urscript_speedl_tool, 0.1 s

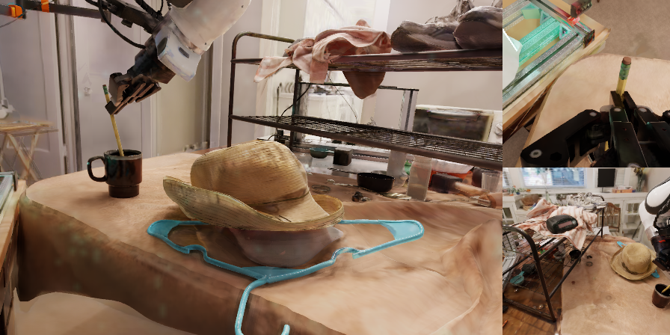R -269 58 692, -71 67 23, 33 3 94, 6. Camera 240, 2 23 97, 100 -7 0

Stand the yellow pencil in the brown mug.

speedl(in_tool([-0.024, -0.002, 0.021, 0.00, 0.00, 0.00]), a=5)
rq_move(254)
